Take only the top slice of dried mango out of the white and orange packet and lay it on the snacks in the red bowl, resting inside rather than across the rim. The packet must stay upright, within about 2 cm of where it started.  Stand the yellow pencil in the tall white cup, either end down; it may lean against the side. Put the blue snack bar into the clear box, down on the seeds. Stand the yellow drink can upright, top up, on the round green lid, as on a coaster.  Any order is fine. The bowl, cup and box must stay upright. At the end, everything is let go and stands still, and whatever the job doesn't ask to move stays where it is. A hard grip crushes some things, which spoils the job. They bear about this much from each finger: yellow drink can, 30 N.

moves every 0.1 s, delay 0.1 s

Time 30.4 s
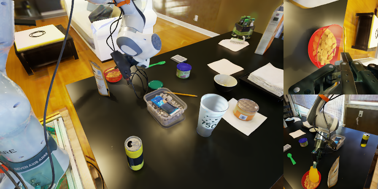C541 R456618447438562548454422542003e443489356

R501481515505499500497
R501482514505499500497
R501484512504500500497
R500488507
R499492502
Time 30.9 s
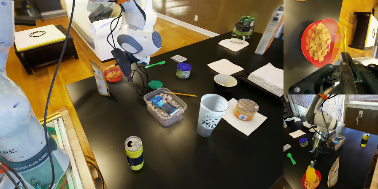C541 R457615451438560550454420539003e442489356

R499495499
R499498498
R499500497
R499501497
R498501497
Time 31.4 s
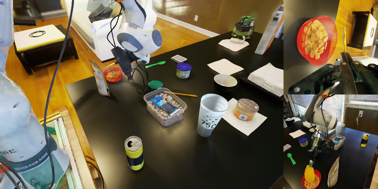C541 R457613451438560551454420539003e442488355

R498501497
R499500498
hold
hold
hold
hold
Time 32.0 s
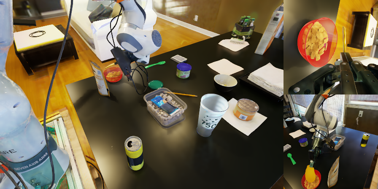C541 R456613451438560551454420539003e442488355

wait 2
R499506501
R498512502
R498521503
R498530505
R499536506
R501539506
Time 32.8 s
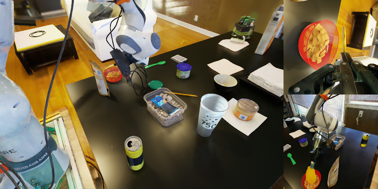C541 R454617450438559551455420538003e443489357

R503535507
R505529509
R506523510
R506518510
R506514510
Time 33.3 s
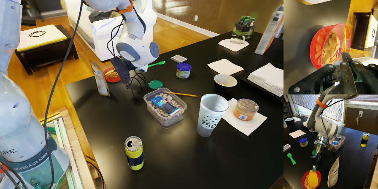C541 R454625450438559551455420539003e445493360

R506512509
R506511509
R506510508
R505510508
R505510508
R504509507
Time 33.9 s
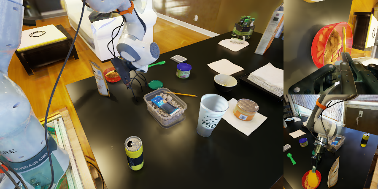C541 R454626451438560551454420539003e446494361

R503507505
R502504503
R501501501
hold
hold
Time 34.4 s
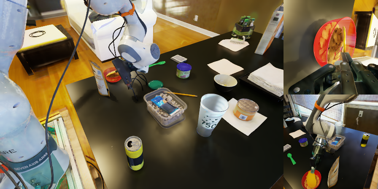C541 R455628452438560551454420539003e447496362

hold
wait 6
R500500498500499500514
R500500498500499500512
R503491495500499500511
R506482493
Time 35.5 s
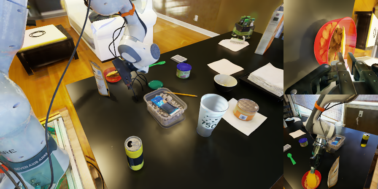C541 R455628452438560551454420539015e447495361

R513463487501497498500
R518445481501495497500
R531431473503486494500
R542424465505479491500
R556432461506473487500
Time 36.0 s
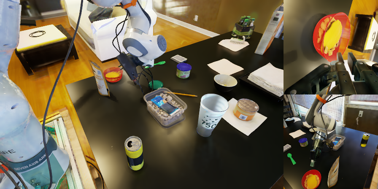C541 R465614447437563547445422530015e447491356

R566443461508469484500
R571461463508465483500
R572474466508463482500
R572486470508461482500
R573494473508460482500
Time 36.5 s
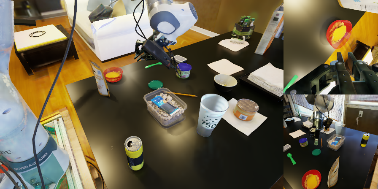C541 R492597432439573529422438493015e451489349

R574501475508460482500
R576505476508460481500
R577508476508460481500
R577509475508460481500
R578512475508461481500
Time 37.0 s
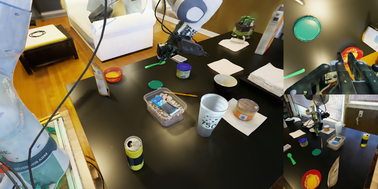C541 R520599423451586512423464447015e460498351

R579515475507461481500
R580523475507462481500
R581530477508463481500
R572539481507466483500
R562544484506470485500
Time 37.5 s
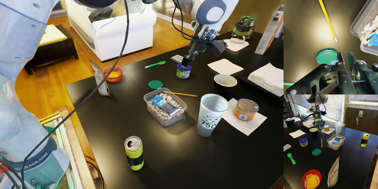C541 R548607412470595504451488414015e468508352

R546546490505476488500
R534544494504480490500
R522538498503484492500
R514532500502487493500
R508523501501492496500
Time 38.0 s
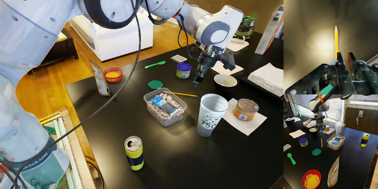C541 R560625409481598505472499404015e474516352

R503517501500495498500
R501509499499497499500
R502503499
R502499499
R502498499
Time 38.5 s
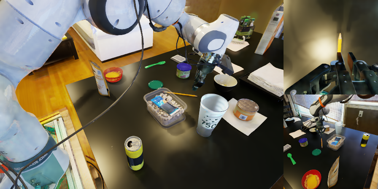C541 R560630409482598504476500403015e475519353

R502498499
R502498499
R502498500
R502498500
R501498500
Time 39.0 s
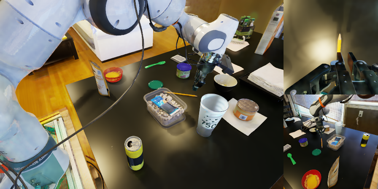C541 R561630409483598504477499403015e475519353

hold
hold
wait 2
R499507501500500500513
R499514502500500500513
R498525502500501500511
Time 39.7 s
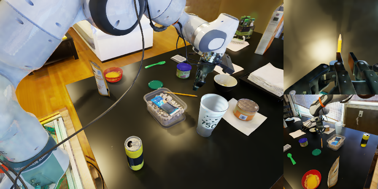C541 R561630409483598504477500403027e475520353

R499534503
R499534502
R500530502
R501521502
R502514503
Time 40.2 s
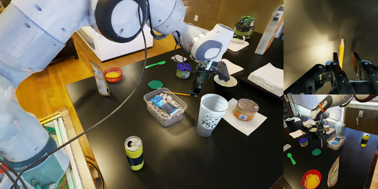C541 R559640409482598503477499403028e476524354

R503509503
R503508503
R503506502
R503506502
R503505502
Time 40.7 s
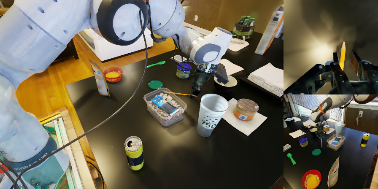C541 R559642410482598503477499403028e477525354

R503504502
R503504502
R503503502
R503503502
R502503501
R501503501
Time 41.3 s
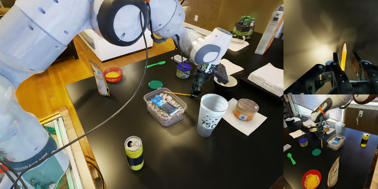C541 R560643410483599504477500403028e477526354

R500503501
R500503500
R499502500
R499502500
R499502500
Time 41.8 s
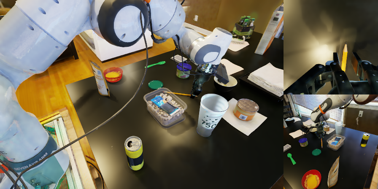C541 R560643410483599504476500403028e477526354

R499502500
R499502500
R499502500
R499502500500500500472
R499502500500500500472
R499502499500500500475
R499503498500500501485
R498502497499500501494
